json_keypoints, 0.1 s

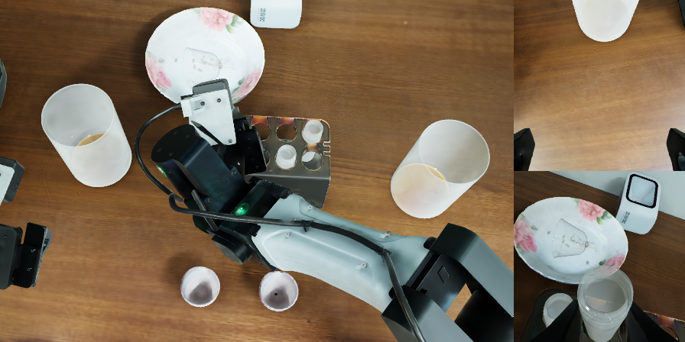R 372 20 154, 89 0 -46, 12 -96 24, 29. L 193 269 195, 48 -11 -87, -23 -97 0, 87. Camera 4 3 856, 38 -4 -92, 1 -100 4
{"right": {"points": [265.0, 20.3, 209.1, 368.7, 43.1, 148.3, 374.5, -3.6, 159.9]}, "left": {"points": [135.6, 283.0, 299.1, 181.0, 217.1, 194.9, 205.6, 321.7, 194.8]}}

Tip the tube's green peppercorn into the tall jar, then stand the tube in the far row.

{"right": {"points": [263.4, 11.3, 202.6, 363.8, 41.3, 140.2, 370.4, -1.9, 145.7]}, "left": {"points": [135.7, 283.1, 299.2, 181.0, 216.6, 195.0, 205.8, 322.2, 194.9]}}
